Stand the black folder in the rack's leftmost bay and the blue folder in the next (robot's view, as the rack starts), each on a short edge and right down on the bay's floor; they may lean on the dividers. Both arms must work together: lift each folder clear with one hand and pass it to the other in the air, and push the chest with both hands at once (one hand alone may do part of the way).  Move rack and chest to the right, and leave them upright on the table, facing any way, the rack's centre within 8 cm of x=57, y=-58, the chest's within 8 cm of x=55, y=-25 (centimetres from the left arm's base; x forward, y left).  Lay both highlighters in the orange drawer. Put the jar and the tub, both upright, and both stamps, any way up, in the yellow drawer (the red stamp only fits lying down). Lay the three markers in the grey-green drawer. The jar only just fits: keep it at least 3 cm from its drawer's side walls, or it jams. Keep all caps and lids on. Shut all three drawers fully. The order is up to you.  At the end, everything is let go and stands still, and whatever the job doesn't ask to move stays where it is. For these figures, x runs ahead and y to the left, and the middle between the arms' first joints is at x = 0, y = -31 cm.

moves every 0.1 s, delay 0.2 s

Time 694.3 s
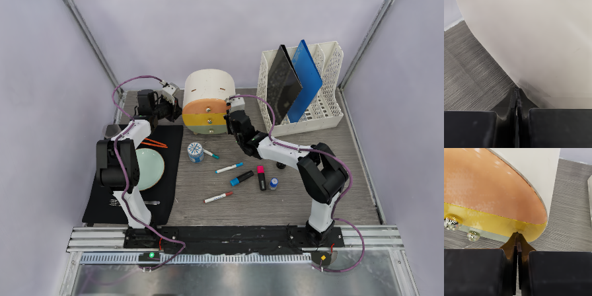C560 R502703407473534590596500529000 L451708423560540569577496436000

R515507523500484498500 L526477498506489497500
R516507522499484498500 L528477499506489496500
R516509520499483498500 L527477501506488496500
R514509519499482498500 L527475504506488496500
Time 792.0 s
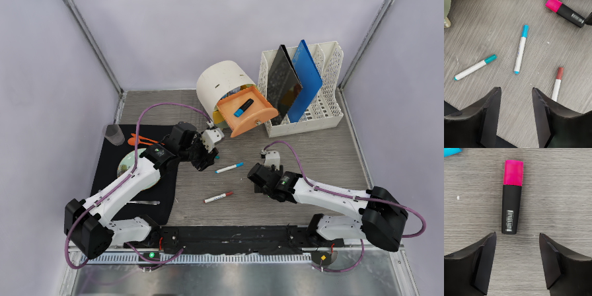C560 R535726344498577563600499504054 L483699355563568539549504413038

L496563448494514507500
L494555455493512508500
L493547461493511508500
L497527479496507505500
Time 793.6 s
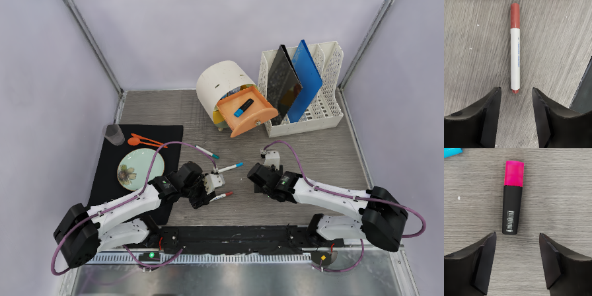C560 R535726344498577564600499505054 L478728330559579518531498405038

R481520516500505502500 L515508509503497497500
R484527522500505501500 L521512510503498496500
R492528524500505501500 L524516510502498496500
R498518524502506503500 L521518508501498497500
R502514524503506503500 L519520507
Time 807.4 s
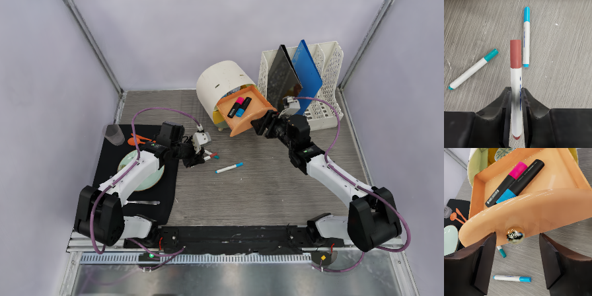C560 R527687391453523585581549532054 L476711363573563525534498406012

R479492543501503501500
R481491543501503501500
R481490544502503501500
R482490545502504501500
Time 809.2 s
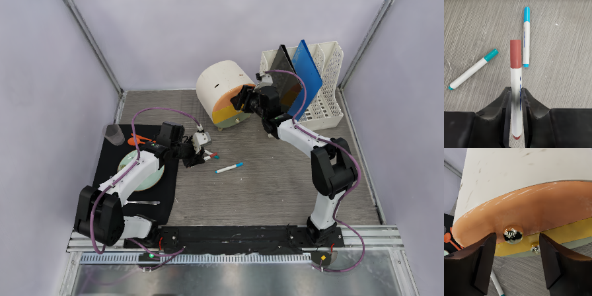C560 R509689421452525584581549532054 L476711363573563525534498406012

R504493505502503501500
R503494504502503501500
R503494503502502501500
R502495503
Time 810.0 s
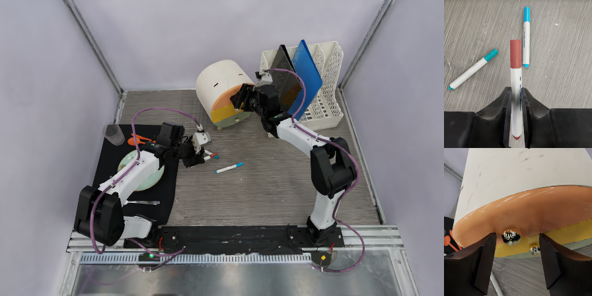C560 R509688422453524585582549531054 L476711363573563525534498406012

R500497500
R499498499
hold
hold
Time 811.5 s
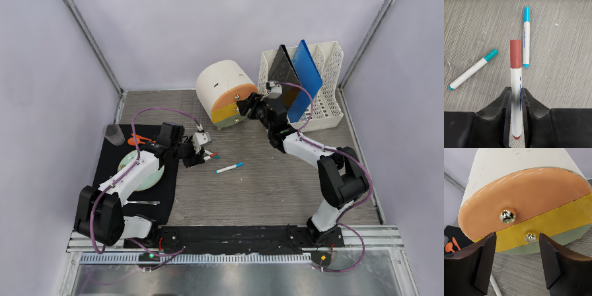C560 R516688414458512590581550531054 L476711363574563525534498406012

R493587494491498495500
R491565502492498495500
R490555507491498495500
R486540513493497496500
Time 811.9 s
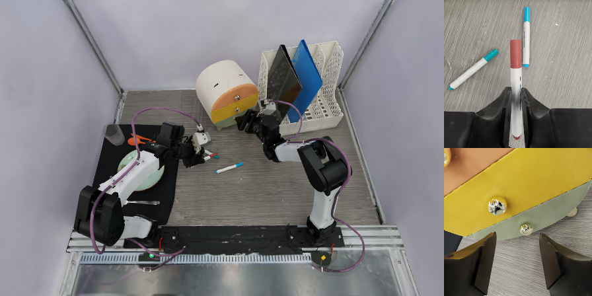C560 R515713414459518589582550528054 L476711363574563525534498406012

R482524519496497498500
R484513514498497498500
R488512508497497498500
R492515500496497497500
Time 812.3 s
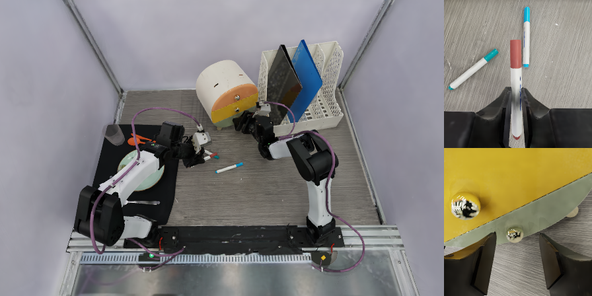C560 R512721421460520589583550526054 L476711363574563525534498406012

R494516497496497497500
R495516496495497497500
R495516495495497497500
R495516495495497497500
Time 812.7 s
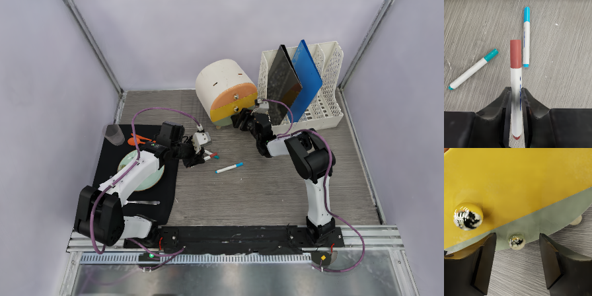C560 R510721423459518589582550527054 L476711363574563525534498406012

R495516495495497497500
R496516495495497497500
R496515494495497497500
R497513494496498497500
R498509495497498498500
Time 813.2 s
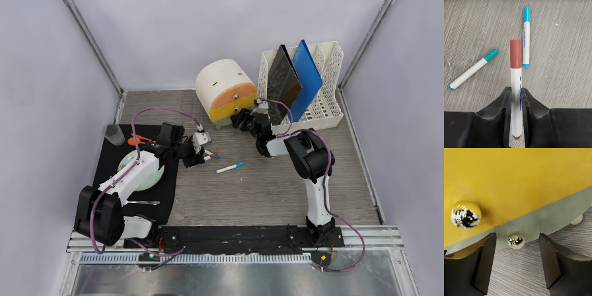C560 R510722423459519589582550527054 L476711363574563525534498406012

R499503497
R501501498
hold
R502499500
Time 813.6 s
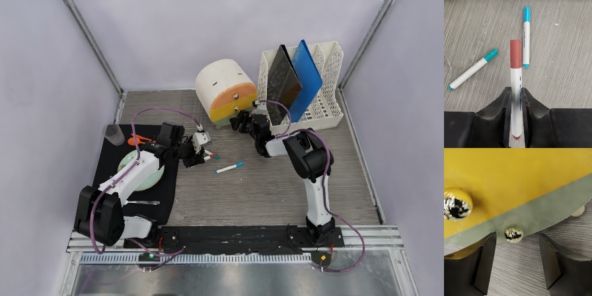C560 R509725422458523588583549527054 L476711363574563525534498406012

R502498500
R502499500
R502499500
R502499500
R502499500
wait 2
R499498502
R497498504501501500500
R497498504
R497498504
R498498505501501500460
R498498505501501500460
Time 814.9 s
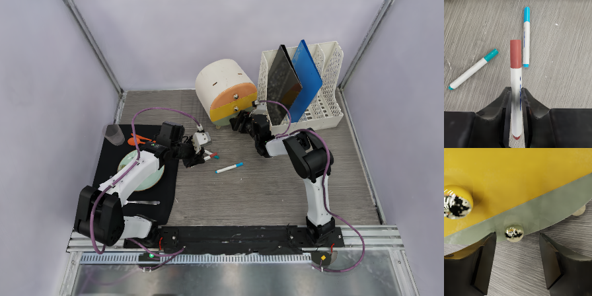C560 R509725422457524587583549527054 L476711363574563525534498406012

R498498505501501500460
R500499505500501500478
R500499505500501500478
R500499505500501500478
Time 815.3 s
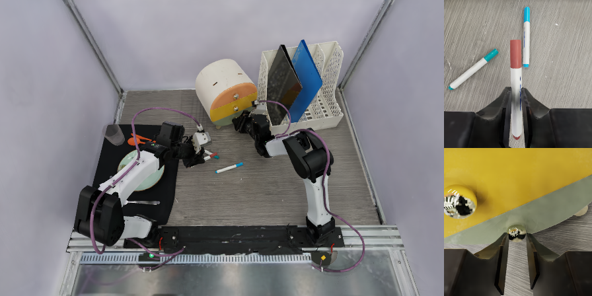C560 R508725421457523587583549528022 L476711363574563525534498406012

R505492491503501502490
R511484477506501503490
R519486462506501503490
R524486451505501502490
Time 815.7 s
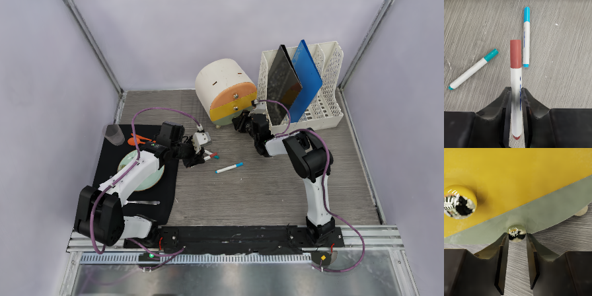C560 R508725421457523587583549528022 L476711363574563525534498406012

R526490449502501501490
R526494449500501500490
R521496459
R516498469499501500490
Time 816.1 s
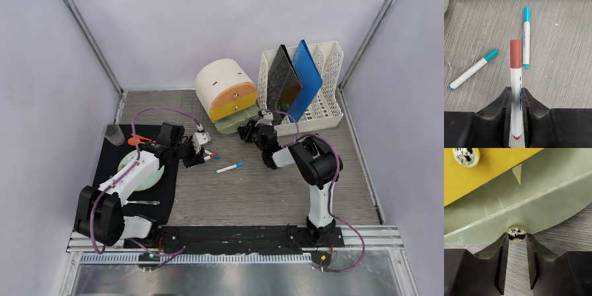C560 R515725408457522588583549528022 L476711363574563525534498406012

R510498482
R507498488
R505498491
R505497492
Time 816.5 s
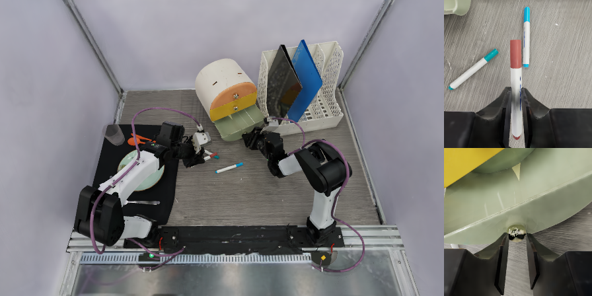C560 R519725401457523587583549528022 L476711363574563525534498406012

R505497491
R504498493
R502498496
R501497500
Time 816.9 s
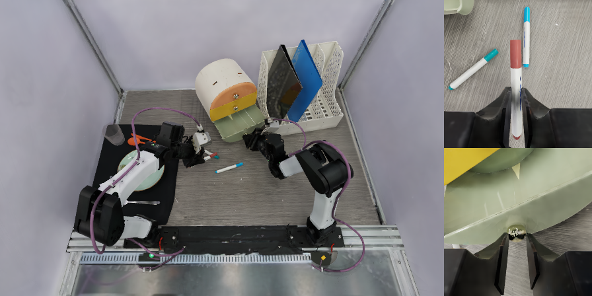C560 R519725399457523587583549528022 L476711363574563525534498406012

R500498501
R500498501
R500497501
R500497501
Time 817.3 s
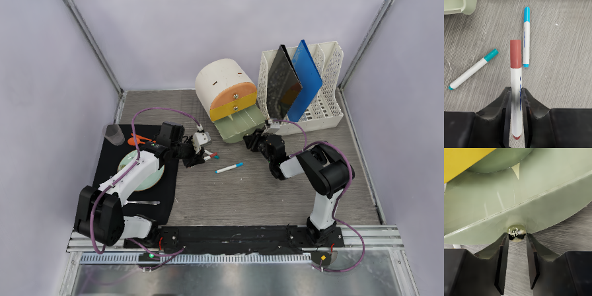C560 R520725398458524587583549527022 L476711363574563525534498406012

R500498501
R500498501
R500498501
R500498501
R500498501
R500498501 L510492518502495498490
R500498501 L519483536504491496490
R500498501 L530476554504488494490
R500498501 L538474563504488493490
R500498501 L541476565503488493490
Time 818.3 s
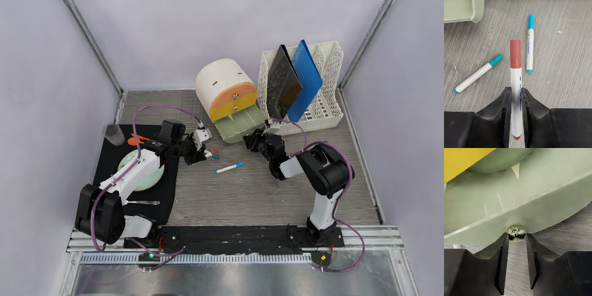C560 R520725398458524588583549527022 L478708368574561528536499407012

R500498501 L542477566503488492490
R500498501 L543481567504488492490
R500498501 L543485569504488491490
R500498501 L542497566504489492490
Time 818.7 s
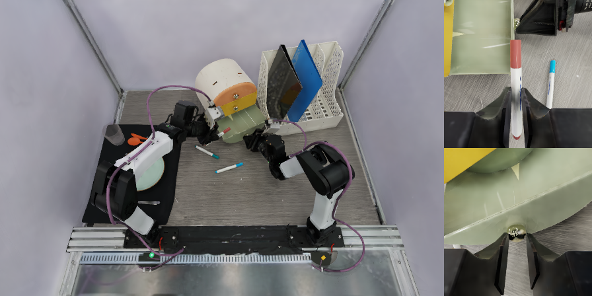C560 R520725398458524588583549527022 L491700386576554537544500410012

R500498501 L541506564503491493490
L531518549501493496490
L521524536499495498490
L510519520499496500490
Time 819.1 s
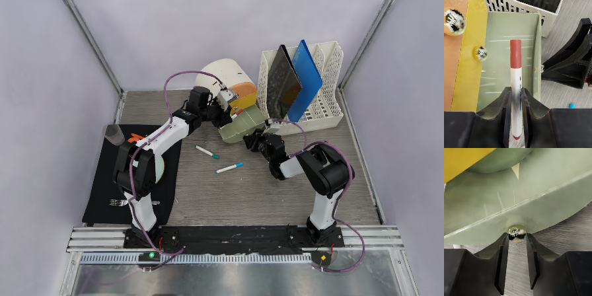C560 R520725398458524588583549527022 L504699405577547543550499413012

L506509513500496500490
L504501509502497500490
L504498508502497499490
L503501507502497500490
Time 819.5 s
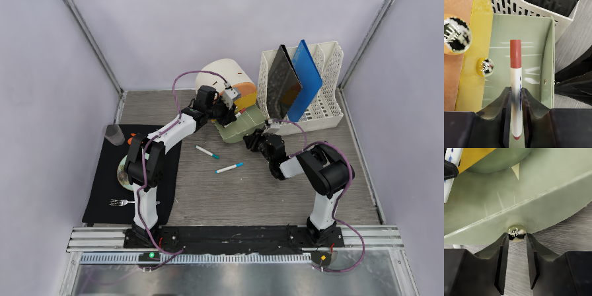C560 R520725398458524588583549527022 L507705410576548544551497414012

L503501506502497500490
L503502506
L502502504
L501503503
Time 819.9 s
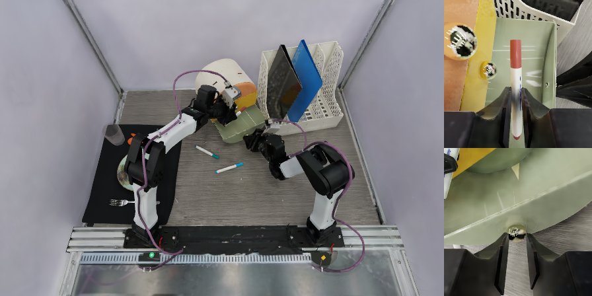C560 R520725398458524588583549527022 L508704411575547546553498415012

L500502501
hold
hold
hold
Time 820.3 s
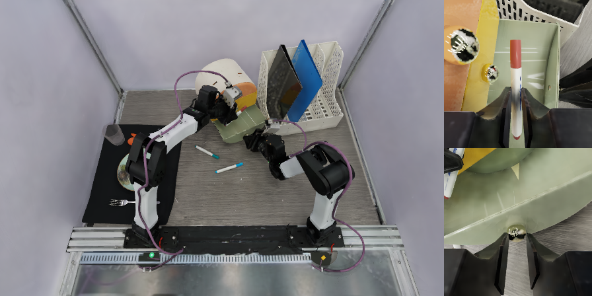C560 R520725398458524588583549527022 L508705412575547547554499416012

hold
L502515502501501499490
L504531505503501497490
L502549501501501499490
L498565494497501501490
L497550492496501502490
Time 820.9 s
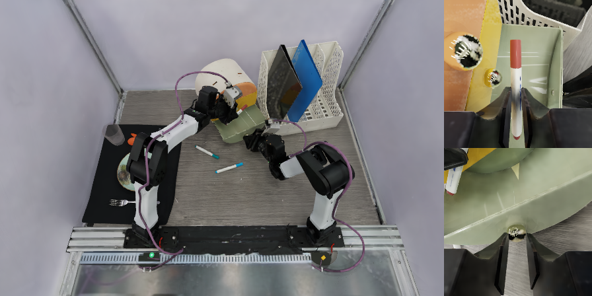C560 R520725398458524588583549527022 L509707414575544549554500416012

L498527494
L498509496
L497509495
L497510494498501501514
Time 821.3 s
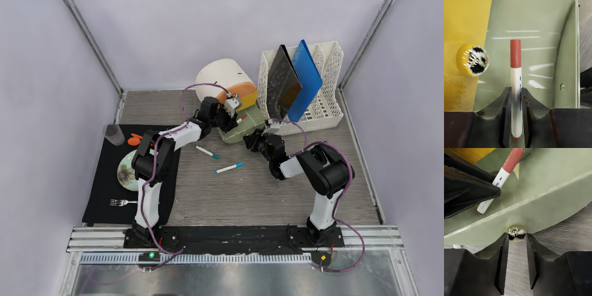C560 R520725398458524588583549527022 L509720413575546547554499416012

L496511494498501501513
L496511494497500501512
L497509494
L498505496
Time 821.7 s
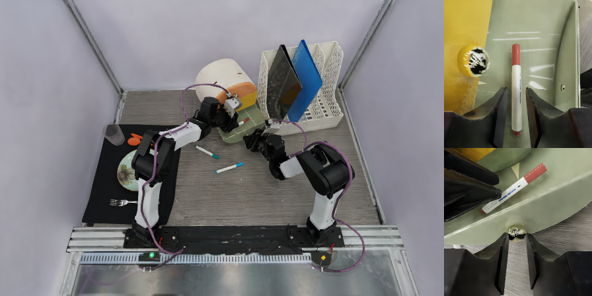C560 R520725398458524588583549527022 L509720413575546548554499416023

L499502498
hold
L496488497499502502500
L492476494498503503500
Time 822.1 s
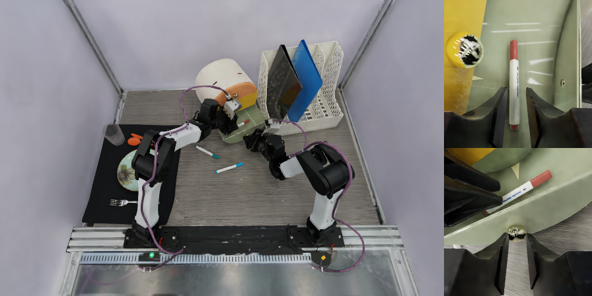C560 R520725398458524588583549527022 L509722412575547547554498416024

L491466491497504504500
L492452489498505503500
L486446484501505503500
L478450476501506505500
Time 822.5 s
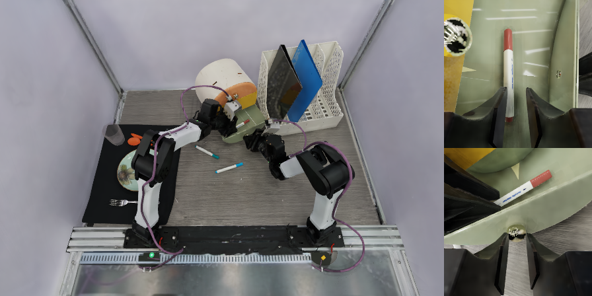C560 R520725398458524588583549527022 L507723409574553542553495415024

L467463458500507509507
L459477443497509512507
L456492432496509516509
L457498431497508517505
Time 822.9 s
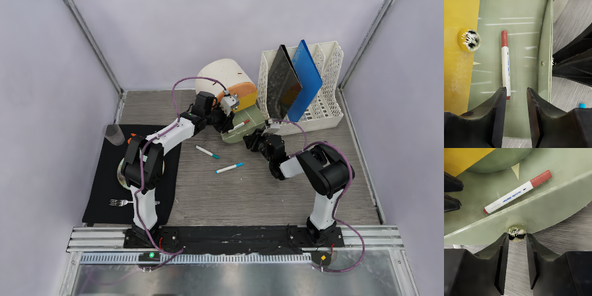C560 R520725398458524588583549527022 L502711403573556540550497413027

L469507439500507515507
L479516447501506513500
L492537446497507514500
L500554442492509515500
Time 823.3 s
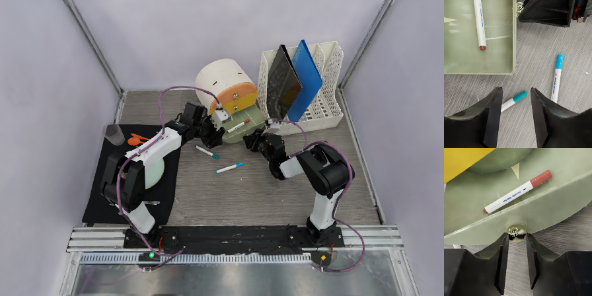C560 R520725398458524588583549527022 L491710383568566533544499410036

L503548451493508513500
L503532463496508509500
L502512485500504505500
L500502497502502503500
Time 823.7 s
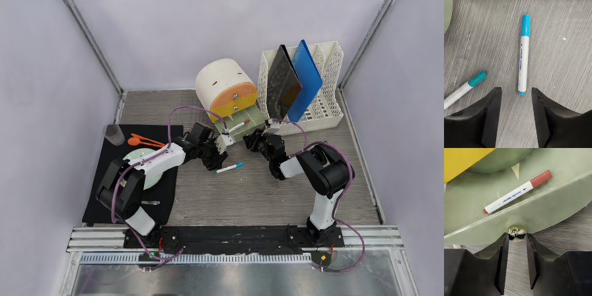C560 R520725398458524588583549527022 L491725364561577519536495407037

L499498502503501502500
L499498503503501502500
L499498502503501501500
L499498502503501501500
